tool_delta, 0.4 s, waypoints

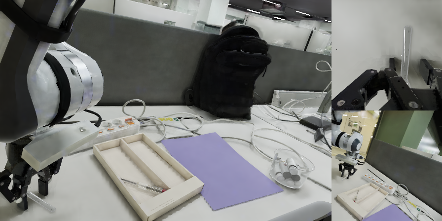R -214 371 335, 1 100 -1, -40 -1 -92, 42. Camera 382, 6 37 93, 98 -17 0

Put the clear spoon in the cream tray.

R499500499500500500460
